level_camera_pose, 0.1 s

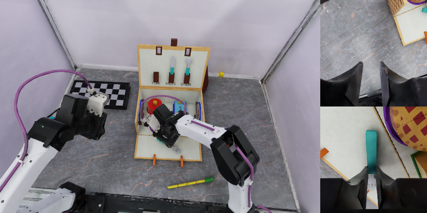R 51 854 361, -21 97 14, 54 0 84, 14. L -220 665 338, 25 78 57, 91 1 -41, 30. Camera 884, 1 83 55, 100 -2 0
R513713340479597514554500584014 L445666335525578557591501459030

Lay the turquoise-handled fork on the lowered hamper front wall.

R513715341479597515555499584000
